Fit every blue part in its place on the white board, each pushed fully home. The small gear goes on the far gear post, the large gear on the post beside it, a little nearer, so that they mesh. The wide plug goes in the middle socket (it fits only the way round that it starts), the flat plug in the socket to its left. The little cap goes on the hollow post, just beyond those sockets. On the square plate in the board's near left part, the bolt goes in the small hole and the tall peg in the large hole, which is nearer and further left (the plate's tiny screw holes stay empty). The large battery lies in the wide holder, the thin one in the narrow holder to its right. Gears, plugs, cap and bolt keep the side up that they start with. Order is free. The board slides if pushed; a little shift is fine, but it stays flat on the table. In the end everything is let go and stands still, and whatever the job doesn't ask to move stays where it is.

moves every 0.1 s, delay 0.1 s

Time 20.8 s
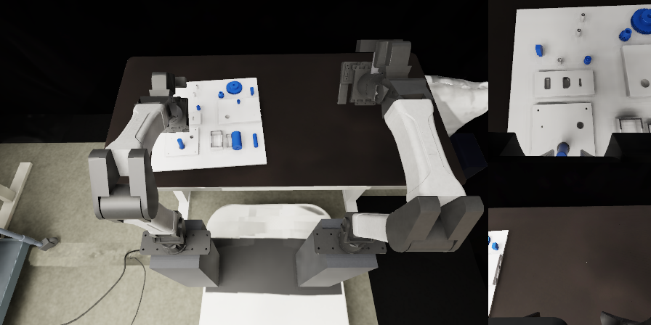C562 R576657380491567574600507505073 L456691379500585553600497506031

L523502514495504500500
L522504515495504500500
L523505518495504500500
L525505521496505500500
L529505524496506500500
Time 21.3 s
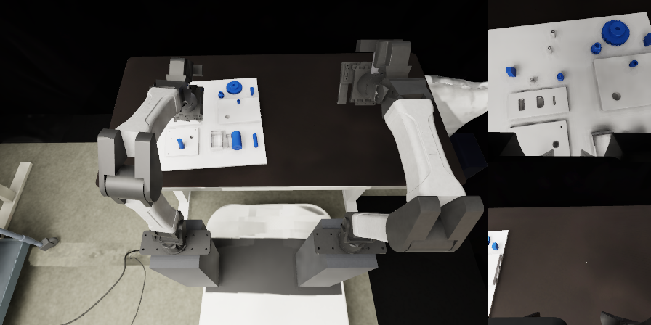C562 R576657380491567574600507505073 L468690388505585552600496496031

L530505524496506500500
L527505524497505500500
L528506524497506501500
L529507523496506501500
L527507522496506501500
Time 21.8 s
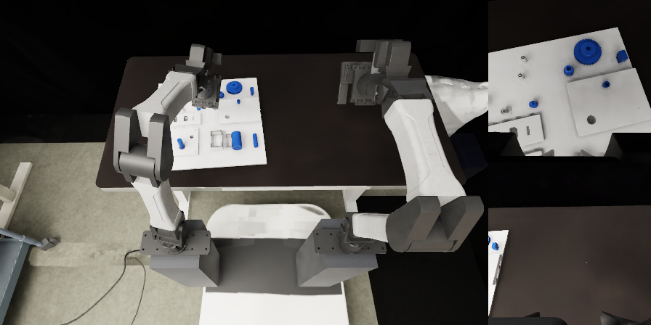C562 R576657380491567574600507505073 L481689400511585552599496486031

L528509523496507501500
L528512521495507501500
L523514518495506501500
L522520515495507501500
L518524510494506502500
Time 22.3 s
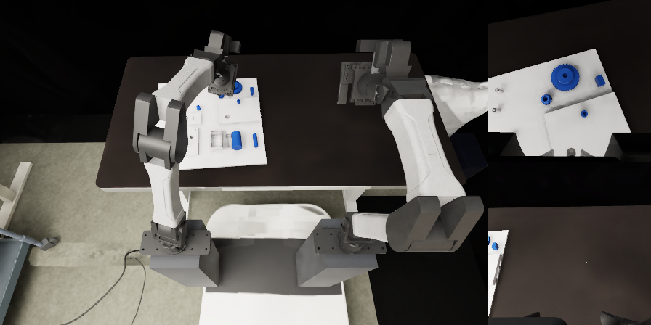C562 R576657380491567574600507505073 L491689409514584553598496480031

L517525510495506502500
L512522506495505501500
L510521504495504501500
L508519505496504500500
L509519506497504500500
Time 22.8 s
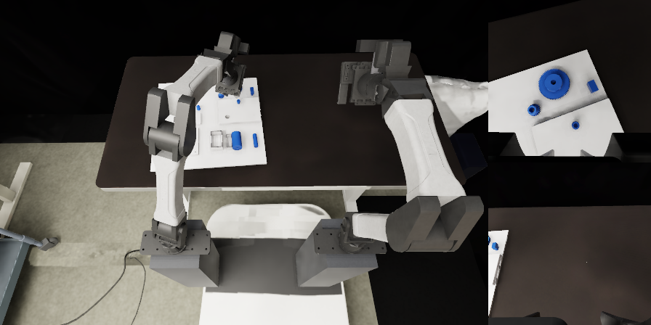C562 R576657380491567574600507505073 L495694413515585551597497477031

L509520504496504500500
L510519504497504500500
L510518505497504500500
L509517505498504499500
L509517506498504499500
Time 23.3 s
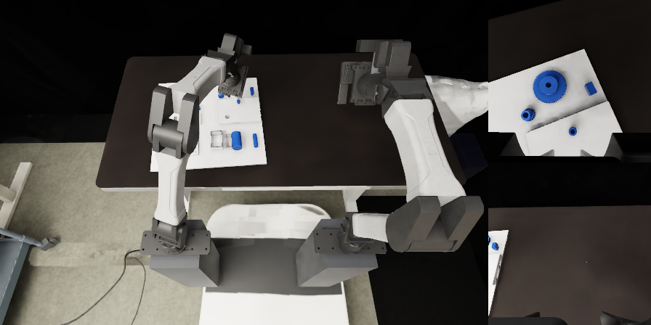C562 R576657380491567574600507505073 L496697414515585550597497475031

L507516505498503499500
L506514503498503500500
L506513502497503500500
L506511502498503500500
L505511502498502500500
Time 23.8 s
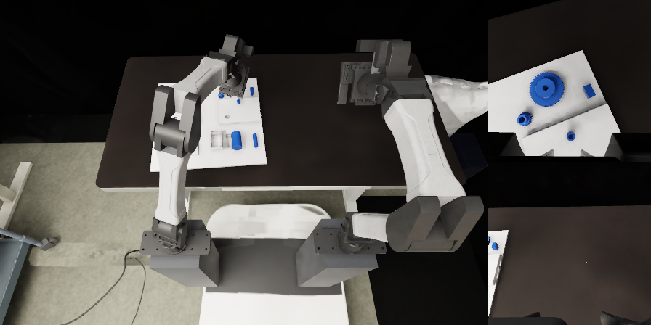C562 R576657380491567574600507505073 L497698415516585550597497474031

L504512500497502500500
L503511500497502500500
L502507499
L501502499
hold
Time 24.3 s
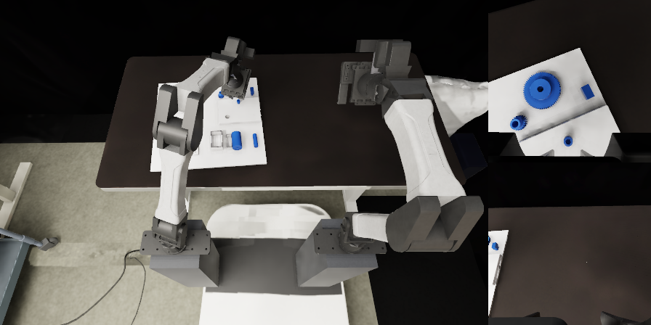C562 R576657380491567574600507505073 L498701415517586548596496472031

hold
L499500498
L499502497
L499501498
hold
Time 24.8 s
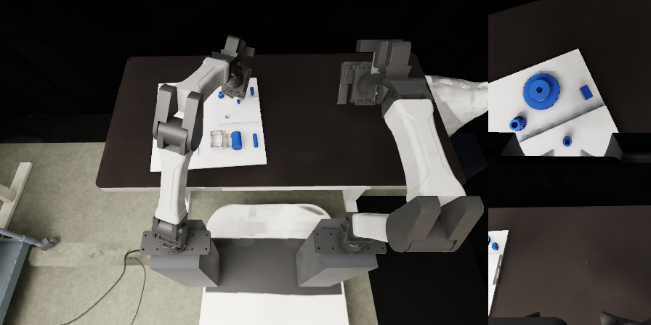C562 R576657380491567574600507505073 L498700415517586548596496472031

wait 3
L500503501
L500507503
L500511505
L500514506
L500513507
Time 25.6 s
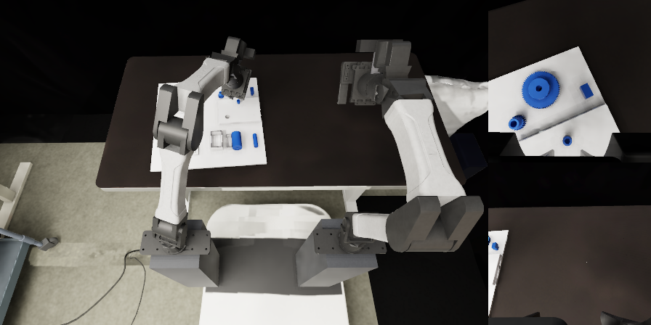C562 R576657380491567574600507505073 L498702415517587547596496472031

L500510508
L500508509
L500508510
L500508509
L500508509
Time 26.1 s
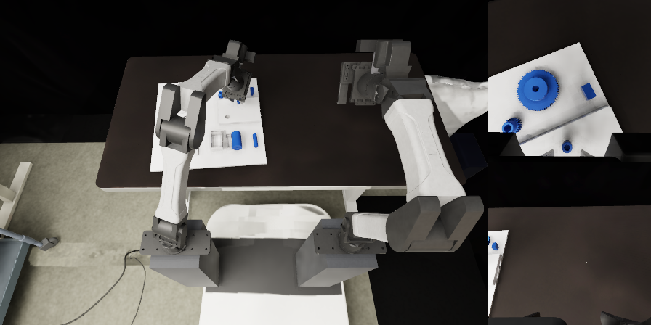C562 R576657380491567574600507505073 L499706416517587546596496472031

L500505508
L500502508
L500501507
L499500507
L499500507
L499500507
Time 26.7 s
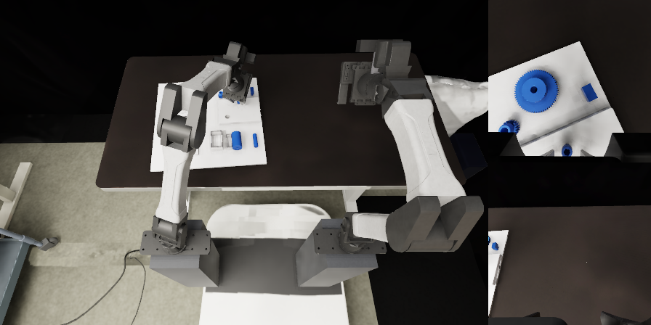C562 R576657380491567574600507505073 L499707416517587546596497472031

L500500505
L501500504
L501499502
hold
hold
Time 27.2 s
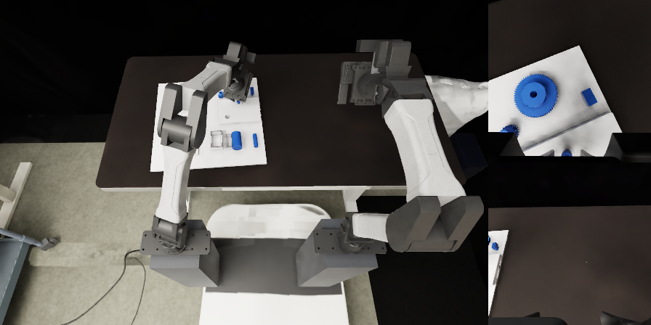C562 R576657380491567574600507505073 L499707418517586548596496472031

hold
hold
L499500500500499499469
L499500500500499499469
L500500499500499499483
